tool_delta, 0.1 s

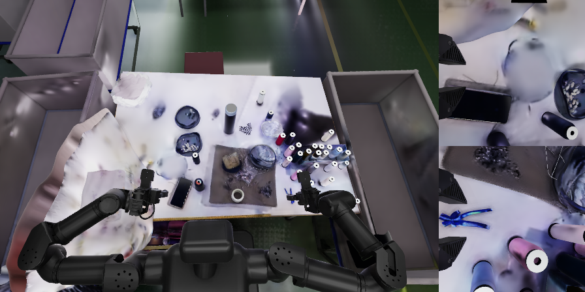R 404 1201 237, -4 96 26, 98 -1 19, 47. L -273 1107 234, 4 95 30, 99 0 -15, 31. Camera 1487, 1 92 39, 100 -1 0

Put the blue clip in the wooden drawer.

R498499508500497499504 L500500500500500500500
